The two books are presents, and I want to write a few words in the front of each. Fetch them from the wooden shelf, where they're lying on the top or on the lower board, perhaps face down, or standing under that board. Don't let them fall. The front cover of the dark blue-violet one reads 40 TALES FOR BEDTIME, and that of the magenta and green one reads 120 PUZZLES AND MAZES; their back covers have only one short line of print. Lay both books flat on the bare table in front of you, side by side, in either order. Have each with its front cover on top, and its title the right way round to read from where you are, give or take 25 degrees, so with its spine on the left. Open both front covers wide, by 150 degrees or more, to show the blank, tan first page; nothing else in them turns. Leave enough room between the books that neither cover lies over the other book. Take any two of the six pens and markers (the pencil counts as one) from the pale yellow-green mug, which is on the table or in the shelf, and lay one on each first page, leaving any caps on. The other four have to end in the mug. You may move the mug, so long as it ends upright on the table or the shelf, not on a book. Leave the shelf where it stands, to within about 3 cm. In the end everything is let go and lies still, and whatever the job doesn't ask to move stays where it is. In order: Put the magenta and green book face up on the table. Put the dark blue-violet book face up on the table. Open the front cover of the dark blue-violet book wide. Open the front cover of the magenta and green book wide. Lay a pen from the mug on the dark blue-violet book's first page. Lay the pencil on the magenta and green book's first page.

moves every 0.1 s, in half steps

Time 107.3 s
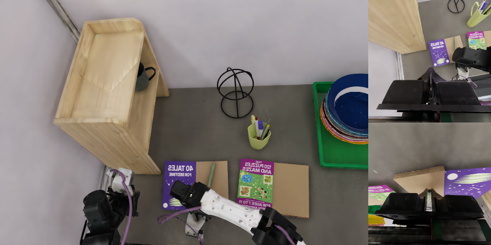C560 R476783316500599510403498525009 L426723310520555581597500476000

R512516474490496491491
R512514474492496491491
R511514476492496491491
R513514477492498491491
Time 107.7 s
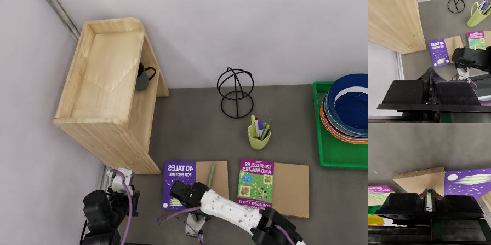C560 R476783316501600510403498525009 L426723310520555581597500476000

R511512476492498491491
R510512480494498492491
R509510486496498493491
R507510490495500494491
